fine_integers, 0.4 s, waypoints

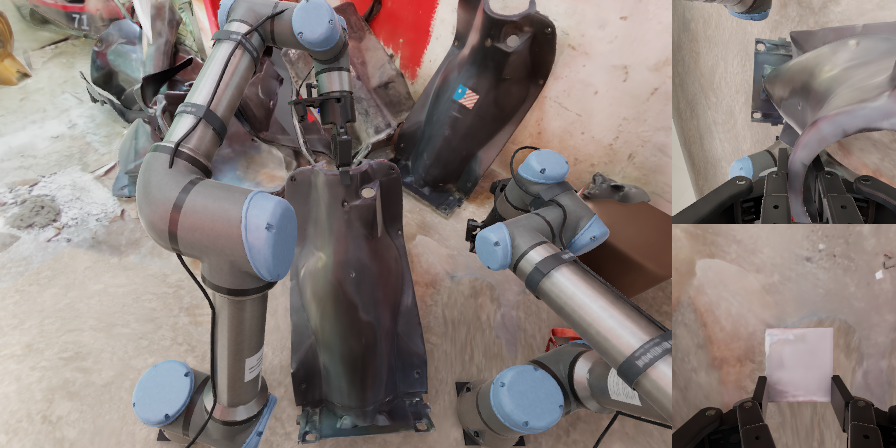R 346 -347 183, 1 2 -100, -29 -96 -2, 49. L 395 12 382, -74 -13 -65, 65 10 -76, 17. Camera -134 40 980, 57 -2 -82, 1 -100 3
34551,-34682,18279,-30835,4556,-58,4911,39484,1199,38166,-15890,-18725,8617,1704

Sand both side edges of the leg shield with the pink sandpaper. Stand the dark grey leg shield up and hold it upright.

35171,-32413,19944,-30706,3111,-204,3799,39362,1933,40764,-15990,-19337,8380,30
